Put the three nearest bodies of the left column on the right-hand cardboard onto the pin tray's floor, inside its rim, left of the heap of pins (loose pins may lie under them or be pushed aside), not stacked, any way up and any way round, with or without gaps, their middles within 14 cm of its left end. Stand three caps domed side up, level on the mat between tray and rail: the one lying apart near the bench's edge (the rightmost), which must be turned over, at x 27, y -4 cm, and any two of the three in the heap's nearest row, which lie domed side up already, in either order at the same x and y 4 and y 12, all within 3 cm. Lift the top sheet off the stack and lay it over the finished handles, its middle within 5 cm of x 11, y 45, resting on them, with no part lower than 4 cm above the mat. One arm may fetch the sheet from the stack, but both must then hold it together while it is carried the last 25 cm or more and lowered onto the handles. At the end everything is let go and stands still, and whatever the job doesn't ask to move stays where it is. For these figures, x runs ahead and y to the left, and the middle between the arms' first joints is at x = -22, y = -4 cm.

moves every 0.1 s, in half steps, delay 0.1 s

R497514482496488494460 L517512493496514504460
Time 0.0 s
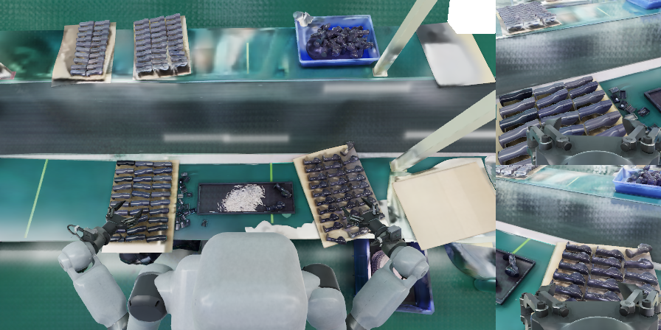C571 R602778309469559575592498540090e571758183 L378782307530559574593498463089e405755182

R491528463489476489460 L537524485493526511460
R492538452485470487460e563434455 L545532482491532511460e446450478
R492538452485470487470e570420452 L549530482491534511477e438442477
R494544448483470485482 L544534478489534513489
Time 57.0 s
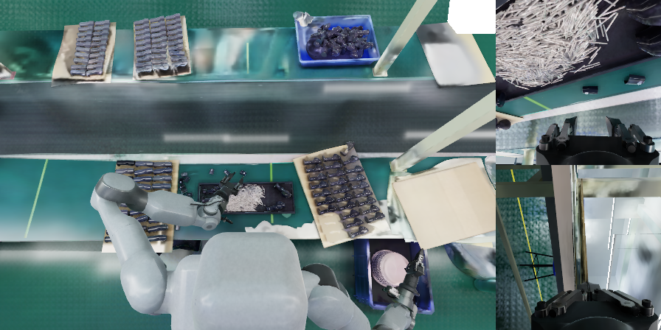C571 R688817265551500586500400500003e595746187 L486805346538557572412500547044e386711300

hold
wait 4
R500472500 L485484489499498492500
R500444500 L468470477499494484500
R484438477 L464472473499494484500
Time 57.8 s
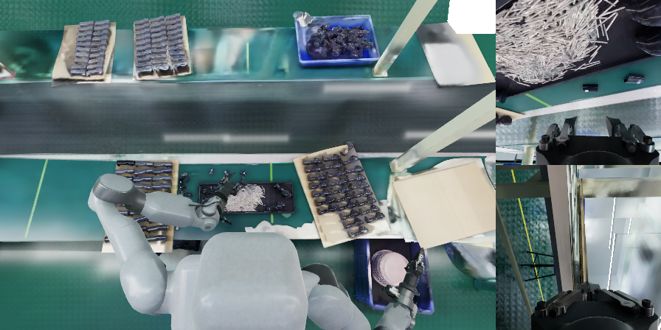C571 R688812265551501586501400500003e595742183 L483802344540555573411505545044e383710297

R467448459 L476478474497496488500
R457460445500502500498 L478478480497496488500e456502457
R471472460 L485484487499498492500e465508461
R471470462500504500498 L483486485499496492500
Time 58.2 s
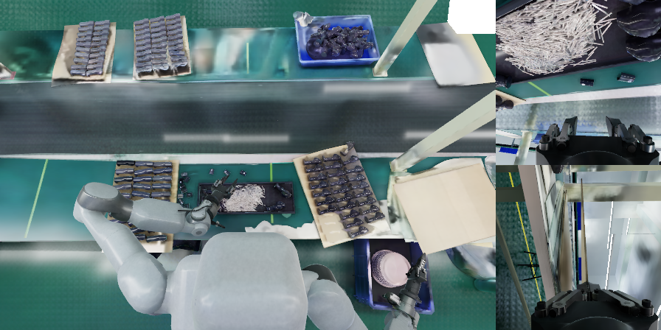C571 R682805257551501586501400500003e591732171 L478798340542553574410512542044e374709290

R465462459 L483480483499496490500
R458458447 L476478480497496488500
R473470460500504500498 L485486485497498492500e471504460
R473470462 L483484487499496492500e470506456
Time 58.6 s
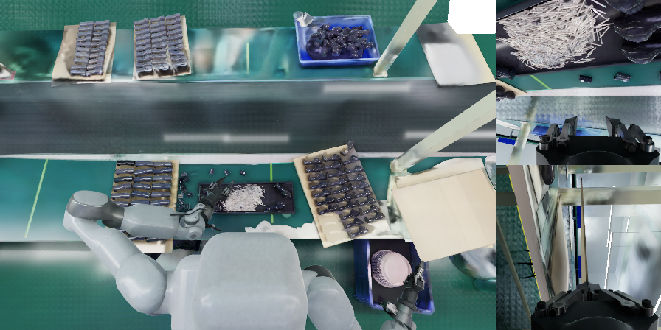C571 R675798250553501585500400501003e586724163 L475794337543551574410518540044e368709283

R463464461 L481480484499496488500
R458458447 L476478480499496488500
R473470462 L485486485499496492500
R471470466 L485486483499496492500e477502458
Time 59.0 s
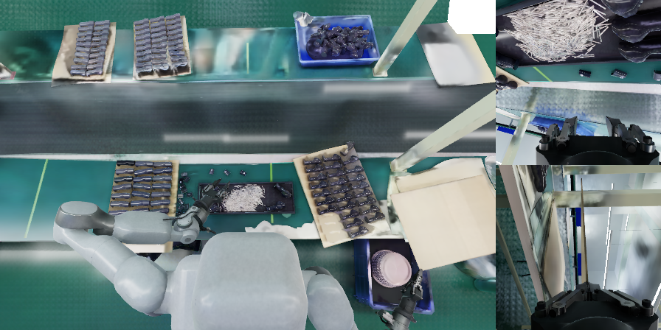C571 R668792242554501584501400501003e581716157 L471790334545548576410524537044e362708274

R459462465500498500498 L480480482499496490500e469500442
R452458456498496500498 L474478480497496488500
R469472466 L487484487499498492500
R468470473496494500498 L483486487499496492500
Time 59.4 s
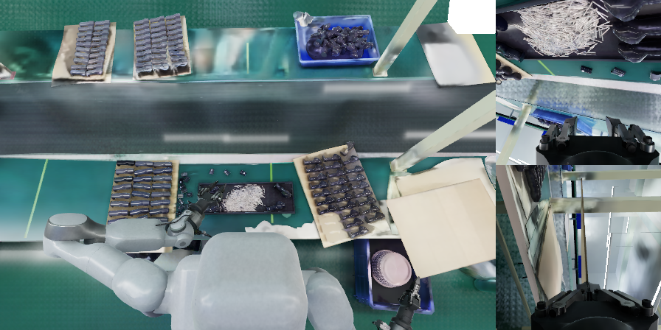C571 R661786235552502585501400502003e577707153 L467786331546545576411530535044e358707265

R454462474496490500498 L480482482497496490500
R447458462494488500498 L474480478497496488500e475488438
R466472473496492500498 L485484487499498492500e484496453
R464472477494490502498 L483486489499496492500
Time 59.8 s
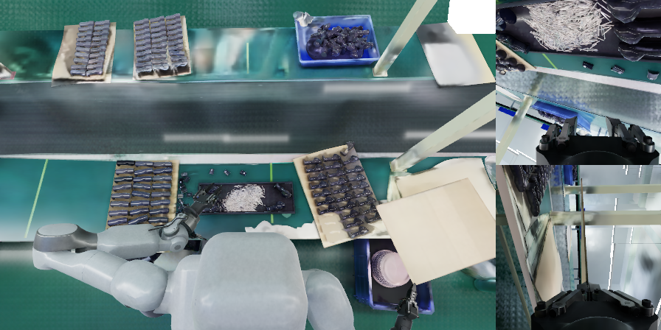C571 R652780230546505589502400505003e575697150 L463783328547543577413536533044e354705257

R450464478494482502498 L483478485499496490500
R443458470492480503498 L474478480499494488500
R466472479494488500498 L483486483499496492500
R462472481494486500498 L483490483497496492500
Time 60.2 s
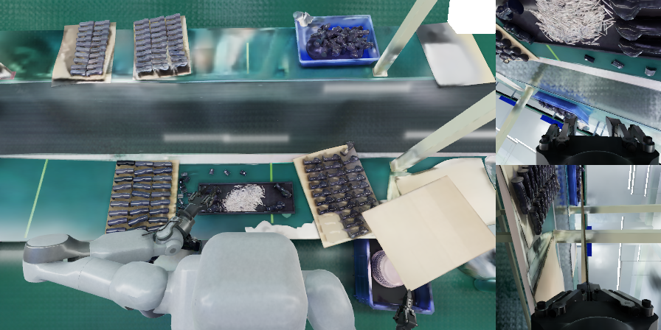C571 R643774226535510593503401510003e574686150 L460779325547540578414542530044e352702248

R448464480492480503498 L481482484497496490500
R444458472490480503498 L474480480497496488500e489478443
R464470481494486502498e488458503 L483486485499498492500e493486458
R462472481494486502498 L481486488499496492500
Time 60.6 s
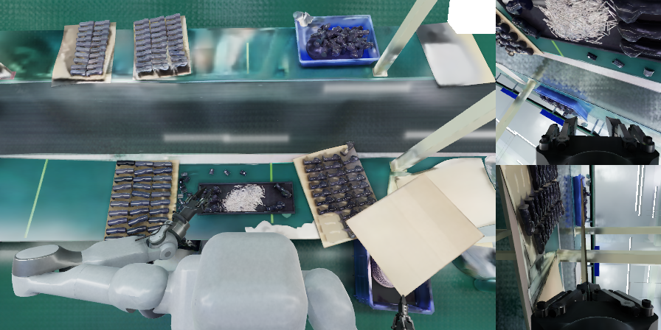C571 R633768222524515596503401515003e574677151 L456776322549538579417547528044e350698241

R452464478492482501498 L483480483499496488500
R446458472490480503498 L476480482499494488500
R464470481494486502498 L483488485499496492500
R487486491 L478486478497494488500
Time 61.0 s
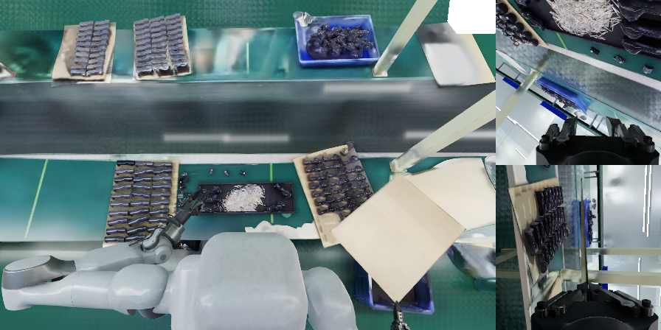C571 R623761218511521597503402521003e572669152 L452772319549535580420553526044e350694232

R498496500 L471478468497492482500
L465480461496490478500
L467482459498490478500
L466488457496490478500
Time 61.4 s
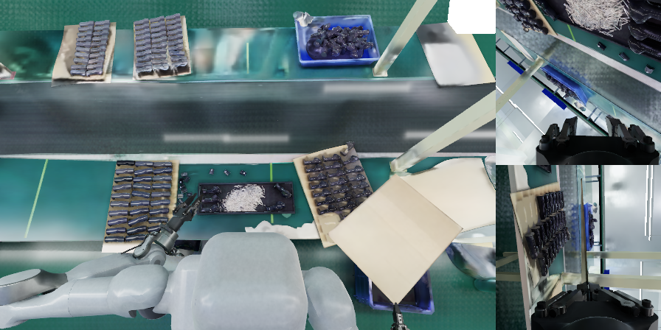C571 R623761218510521597503402521003e572667153 L446767312549528582427565521044e350688222

L468490454496490476500
L468490454498488474500
L468496452496488474500
L470500450496488472500
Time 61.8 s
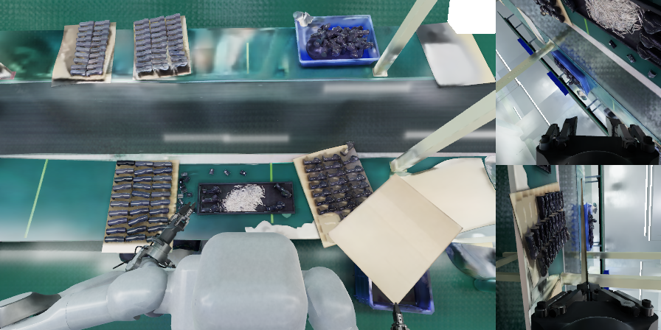C571 R623761218510521597503402521003e573667153 L441764302548521585440578515044e353685209

L470502450496488472500e521498436
L472508446496486472500
L472508446496486472500
L473510444496488470500e531506431
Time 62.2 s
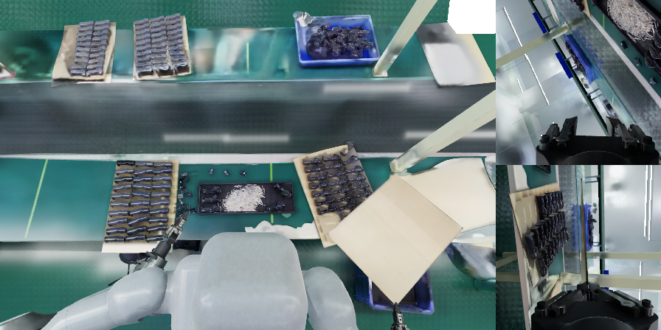C571 R623761218510521597503402521003e573667153 L436763292545513589457590509044e357684197

L473510444496488470500e543506412
L471508444496486472500
L473508444496486472500
L483508465497492484500e539504441
